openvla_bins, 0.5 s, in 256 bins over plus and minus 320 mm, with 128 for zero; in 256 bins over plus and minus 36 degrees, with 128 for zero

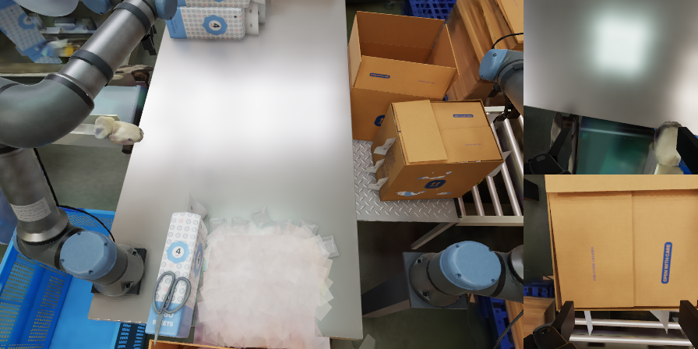R 749 -211 1132, 0 45 90, -2 -89 45, 88. L -344 -415 1124, 1 44 90, 13 89 -44, 88. Camera 1415, -1 -44 -90

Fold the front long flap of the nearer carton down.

106 112 103 128 128 128 255 128 128 128 128 128 128 255
